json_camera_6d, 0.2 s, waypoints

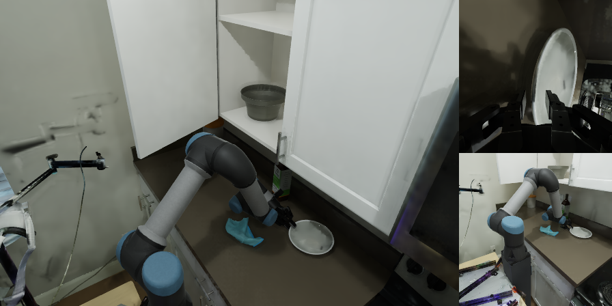R 287 342 1377, 68 73 -9, 47 -53 -71, 27. Camera 1054, 0 -85 -53
{"arm": {"position": [0.287, 0.342, 1.377], "rotation": [0.560, -0.439, 0.702, 0.474, -0.526, -0.707], "gripper": 0.027}}

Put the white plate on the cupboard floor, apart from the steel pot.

{"arm": {"position": [0.292, 0.348, 1.377], "rotation": [0.561, -0.439, 0.702, 0.476, -0.523, -0.707], "gripper": 0.000}}
